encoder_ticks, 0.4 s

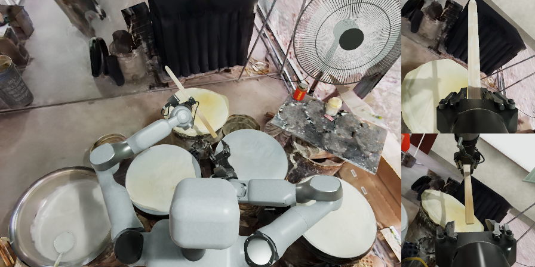R joints -150 -36 93 133 67 -18 63, 531 -77 942, 94 25 -22, 33 -75 57, 66. L joints 148 62 -124 -81 -142 -12 -60, 765 66 998, 83 -6 -56, 33 -75 57, 26. Camera -127 -36 2014, 55 3 -83, 4 -100 -1
346,1640,3101,3556,2815,1840,2768,66,3731,2755,637,1122,430,1915,1369,26

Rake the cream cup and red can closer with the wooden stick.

346,1640,3101,3556,2815,1840,2768,65,3733,2756,637,1123,429,1916,1369,0
